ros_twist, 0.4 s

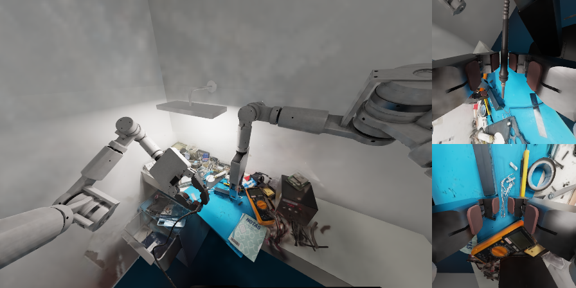R 492 -114 8, 0 0 -100, 87 -49 0, 30. L 367 45 105, -49 -73 -49, -26 65 -71, 25. Base. Camera 53 -1 580, 87 -1 -50, 0 -100 0

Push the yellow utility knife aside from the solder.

right_twist: {linear: {x: 0.001, y: 0.000, z: -0.002}, angular: {x: 0.00, y: 0.00, z: 0.00}}
right_gripper: {position: 0.023}
left_twist: {linear: {x: 0.000, y: 0.000, z: 0.000}, angular: {x: 0.00, y: 0.00, z: 0.00}}
left_gripper: {position: 0.024}
cmd_vel: {linear: {x: 0.000, y: 0.000}, angular: {z: 0.000}}
